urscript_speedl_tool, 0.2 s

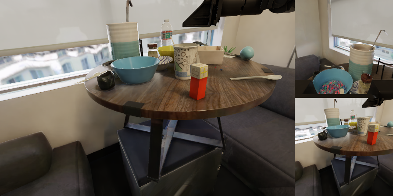R 125 13 510, -96 -1 28, 28 -2 96, 32. Camera 189, -3 47 88, 100 6 0

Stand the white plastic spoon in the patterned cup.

speedl(in_tool([0.013, 0.018, -0.092, -0.02, -0.54, -0.04]), a=5)
rq_move(144)
